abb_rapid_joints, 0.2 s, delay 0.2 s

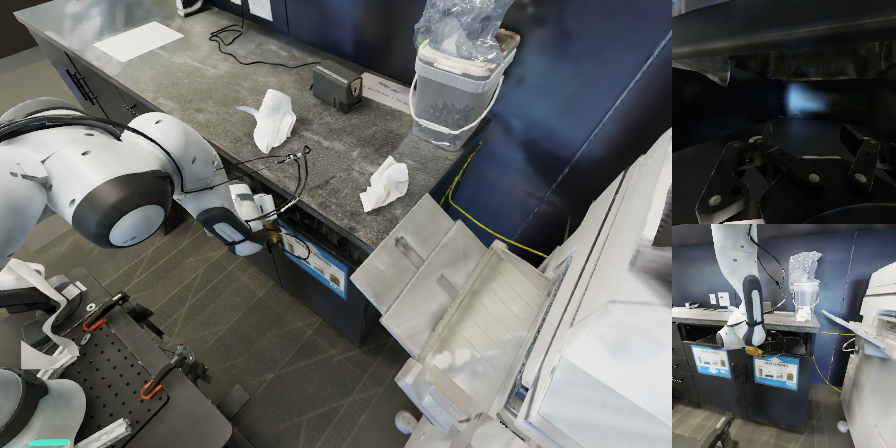R joints -8 63 18 -98 -154 113 154, 771 12 -113, 91 -36 -21, 36 93 -3, 88. Camera 290 -459 636, 46 39 -80, 65 -76 0
MoveAbsJ [-8.5,63.1,18.0,-97.8,-154.3,113.2,154.1], vmax, fine, tool0;
g_MoveTo 88.4;

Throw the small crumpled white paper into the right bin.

MoveAbsJ [-8.6,56.7,20.3,-115.7,-153.0,101.8,158.1], vmax, fine, tool0;
g_MoveTo 88.6;
